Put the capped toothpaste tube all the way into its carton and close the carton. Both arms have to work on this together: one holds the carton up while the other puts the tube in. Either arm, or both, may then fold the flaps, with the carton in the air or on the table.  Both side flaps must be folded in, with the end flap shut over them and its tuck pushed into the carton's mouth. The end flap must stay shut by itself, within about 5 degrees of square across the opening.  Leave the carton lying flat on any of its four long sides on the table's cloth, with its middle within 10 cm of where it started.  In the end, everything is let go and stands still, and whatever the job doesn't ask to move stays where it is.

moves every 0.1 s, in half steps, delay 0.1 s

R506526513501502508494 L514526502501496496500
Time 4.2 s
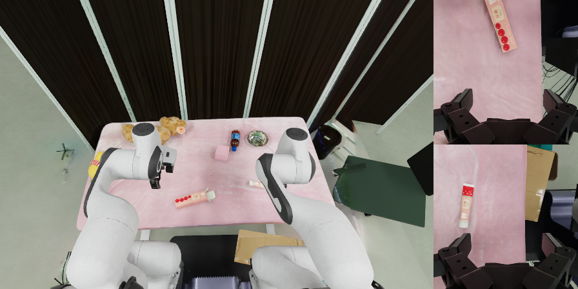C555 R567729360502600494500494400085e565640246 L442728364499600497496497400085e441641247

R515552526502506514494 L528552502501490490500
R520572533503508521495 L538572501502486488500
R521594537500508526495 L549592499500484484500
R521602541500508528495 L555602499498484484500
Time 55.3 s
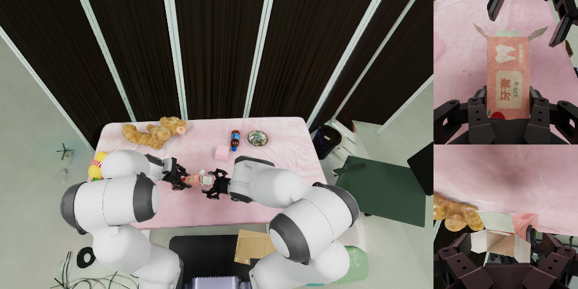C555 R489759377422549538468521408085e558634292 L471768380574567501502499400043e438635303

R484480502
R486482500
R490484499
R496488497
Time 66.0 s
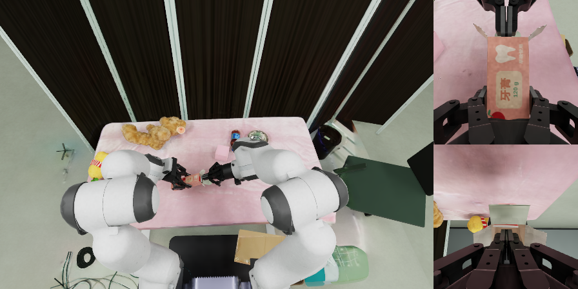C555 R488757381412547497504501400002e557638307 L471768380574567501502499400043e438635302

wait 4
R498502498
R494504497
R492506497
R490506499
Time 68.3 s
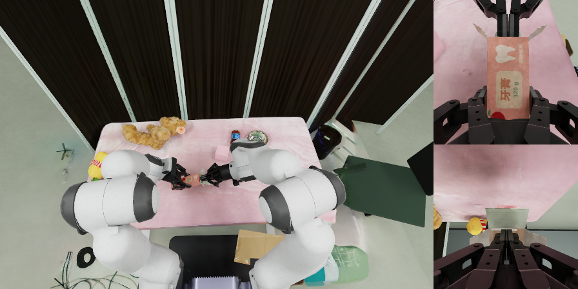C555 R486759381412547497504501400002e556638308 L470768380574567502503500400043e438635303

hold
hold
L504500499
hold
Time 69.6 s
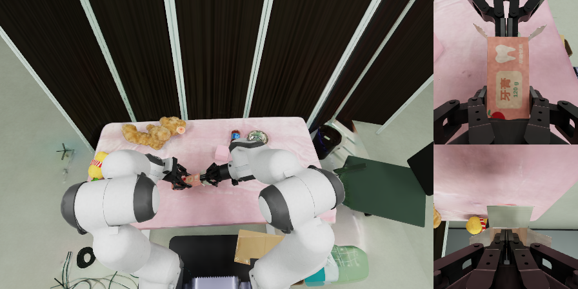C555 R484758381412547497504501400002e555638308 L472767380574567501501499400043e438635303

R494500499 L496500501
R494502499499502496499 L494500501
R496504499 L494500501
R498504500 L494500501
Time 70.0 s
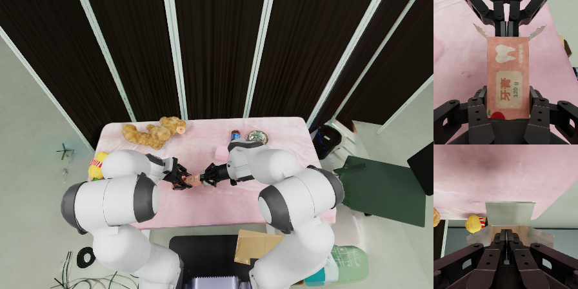C555 R482758380412547497504501400002e555638308 L472767380574567501501499400043e438635303

L494500501
L494500501
L494500501
L494500501
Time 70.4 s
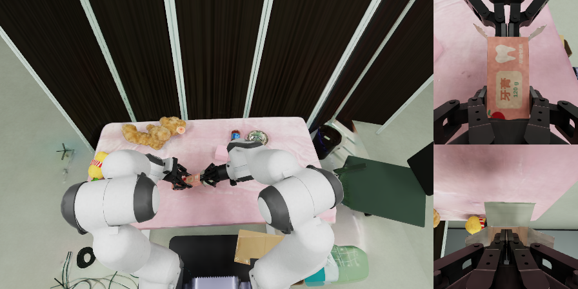C555 R482759380412547497504501400002e555638308 L471767380574567501502499400043e438635303

L496500501
hold
hold
hold
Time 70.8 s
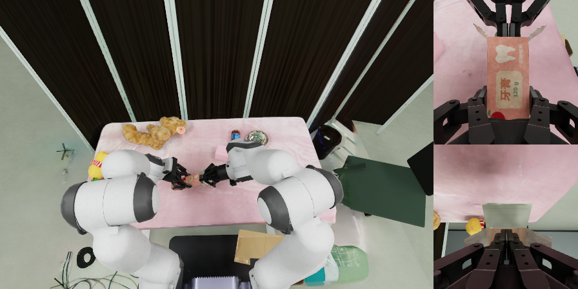C555 R482759380412548497503500400002e555638308 L471768380574567501502499400043e438635303

R502496500
hold
hold
hold
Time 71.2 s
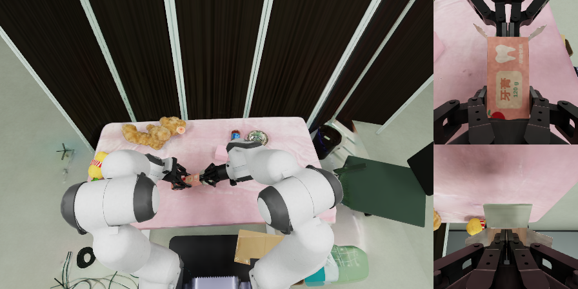C555 R482759381412548497503501400002e555638308 L471767380574567501502499400043e438635303

hold
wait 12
R523490497500498498499
R543478498501498496499
R561466496501498494499
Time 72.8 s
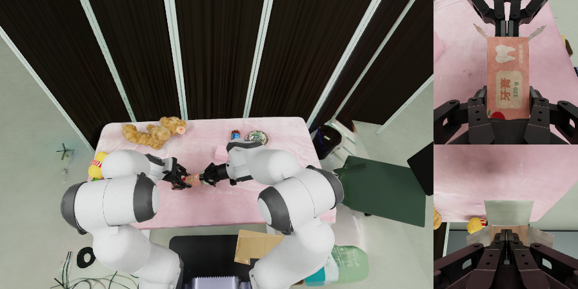C555 R484758382413549498503501400002e556637306 L471768380574567501502499400043e438635303

R574458494499498492499
R565464485507512495499
R550472475516526498499
R537486465522536499527
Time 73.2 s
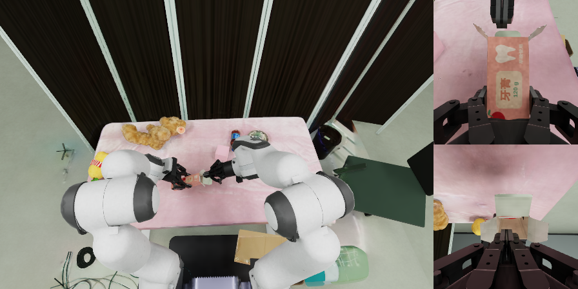C555 R491753383414550504497503400002e559635300 L471768380574567501502499400043e438635303

R530492460528542500527
R526496459531542498540
R525494463531542496540
R506502473523528497540
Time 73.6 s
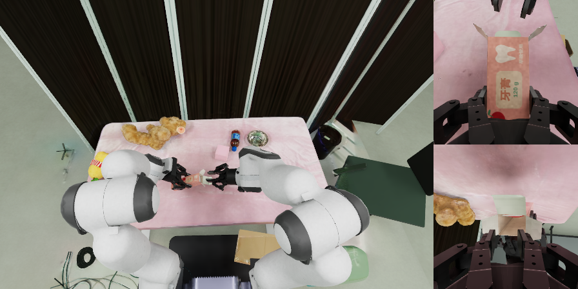C555 R495752378418547533472516405048e562633288 L471768380574567501502499400043e438635303

R489508480515514496540
R477514491508504497531
R480514501506500497518
R481518505505500497505
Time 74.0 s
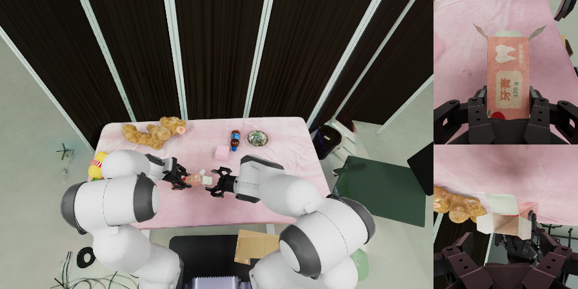C555 R493752375419545537468519407085e563633284 L471768380574567501502499400043e438635303

R481524507505500495500
R479526509505500495500
R477530509503498494500
R476532511503498494500
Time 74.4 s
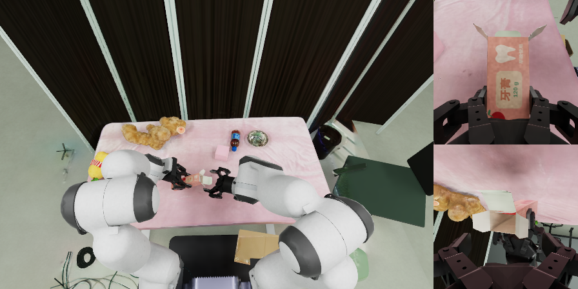C555 R491752374419545538468519407085e562633285 L471768380574567501502499400043e438635303

R476532515503500494500
R478530515503500494500
R482528516503500494500
R486526514503498494500
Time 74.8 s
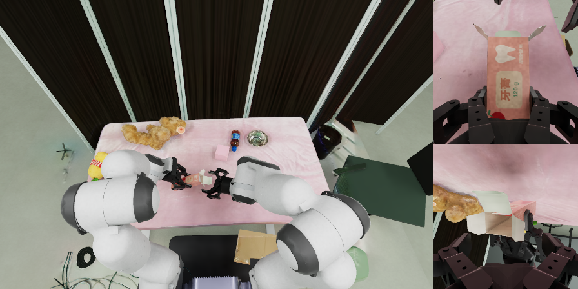C555 R489753374419545538467519407085e561633286 L471768380574567501502499400043e438635303

R490522515505500495500
R492520515505500495500
R492520515505500495500
R492520513
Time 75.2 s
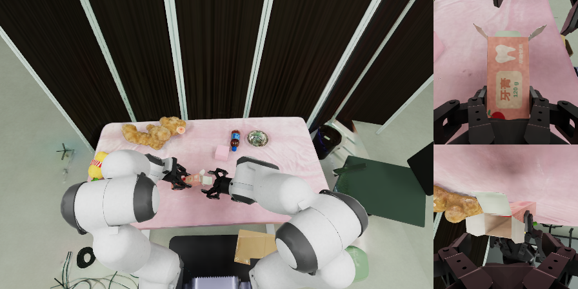C555 R489754375420545538467520408085e560633288 L471768380574567501502499400043e438635303

R492520511
R495516509
R497510508
R501502506
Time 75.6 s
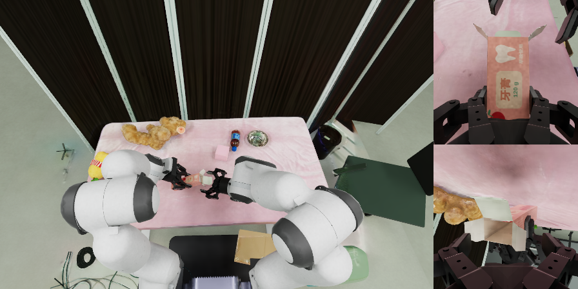C555 R487757376420547538468522408085e559634290 L471767380574567501502499400043e438635303

R502496502
R504492501
R504492499
R504492499
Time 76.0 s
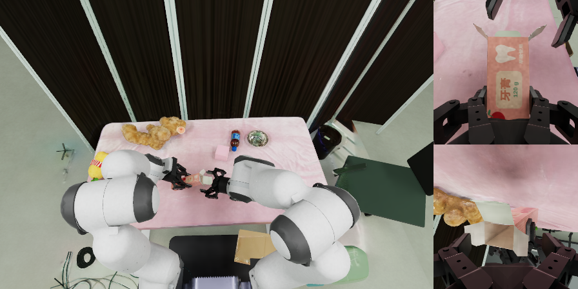C555 R487757377420547538468522408085e558634292 L471767380574567501502499400043e438635302

R504492499
R504492499
R505492497
R503492496
R503492496
R503494494
R503496494
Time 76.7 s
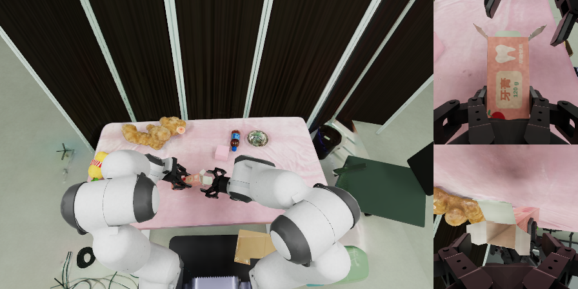C555 R487756377420546539468522408085e559634291 L471767380574567501502499400043e438635302

R503498494
R503500494
R501502496
hold
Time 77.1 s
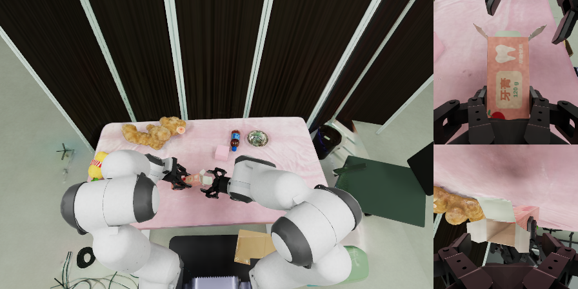C555 R488756376420546539468522408085e559634290 L471767380574567501502499400043e438635302

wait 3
R500500518
R501500535498500502500
R501500535
R498502540492490501500
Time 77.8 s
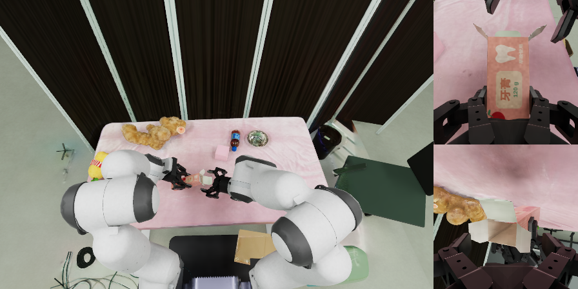C555 R489755378421546540467522408085e559634291 L471767380574567501502499400043e438635302

R495508540488480500500
R494510542484476500500
R494516542486480500500
R491526537486480500500
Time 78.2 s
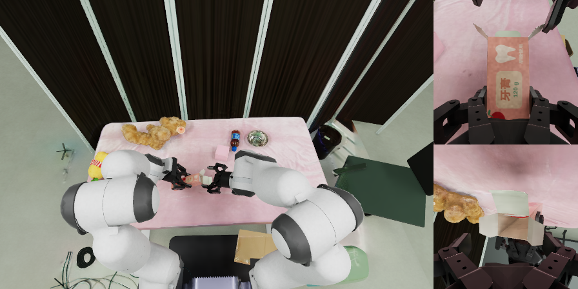C555 R489753382418547532474519405085e559634292 L471767380574567501502499400043e438635302

R488532531484478500500
R487532524484480498500
R488532527484480498492
R486530526484478498492
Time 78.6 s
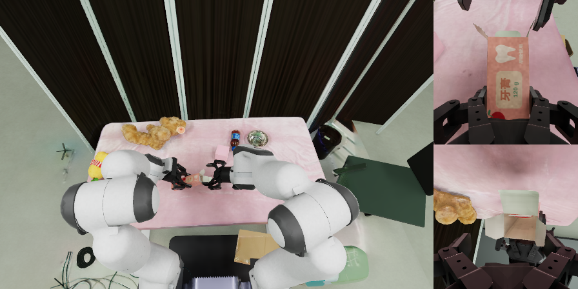C555 R487754384415549522482514402081e558635297 L471767380574567501502499400043e438635302

R489528523486480498493
R493528521490486499492
R498526518492490499492
R498526512492492497492
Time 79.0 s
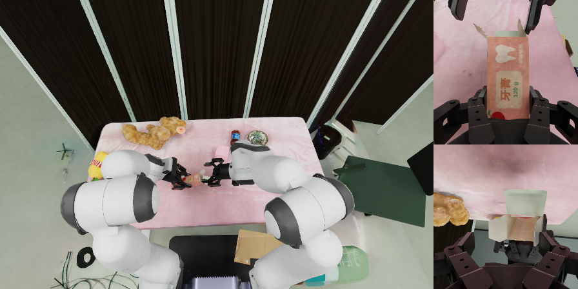C555 R486754386414549517487511401069e557636301 L471767380574567501502499400043e438635302

R501524510494492497500
R501522510494494497500
R501518510494494499500
R499516508
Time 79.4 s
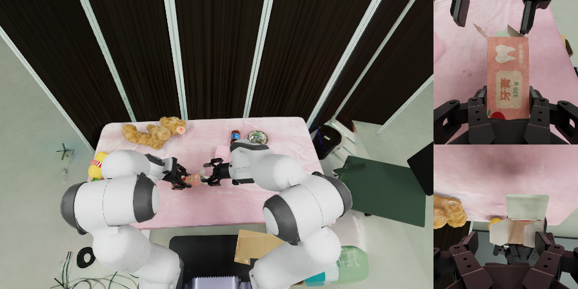C555 R487756386414550514489509401069e557636303 L471767380574567501502499400043e438635302

R497510504
R496504501
R496498497
R499494496
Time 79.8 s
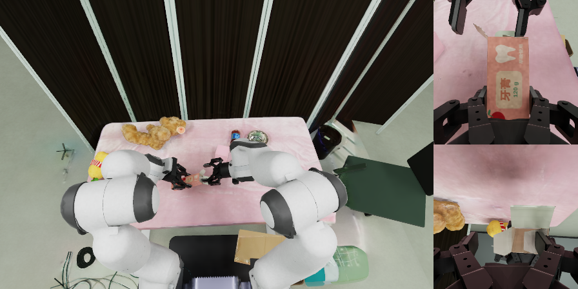C555 R486758388414550512490508401069e556637306 L471767380574567501502499400043e438635302

R499492494
R499492494
R499492494
R499492494
R499492494
R501492496
R501494496
R503496496
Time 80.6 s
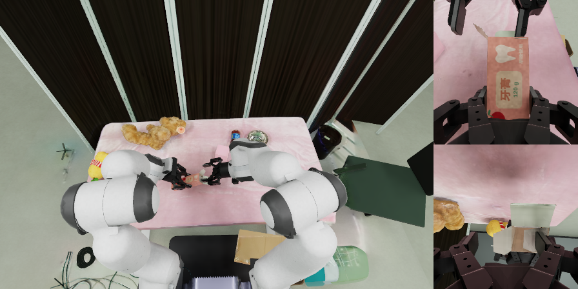C555 R486757388414550512490508401069e556637305 L471767380574567501502499400043e438635302

R503498494
R505502495
R505504495
R503504496
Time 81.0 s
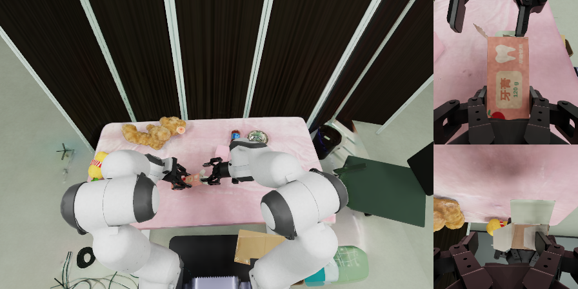C555 R486757387414550512490508401069e556637305 L471767380574567501502499400043e438635302

hold
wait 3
R503500496
R503498490
R504498482500500498491
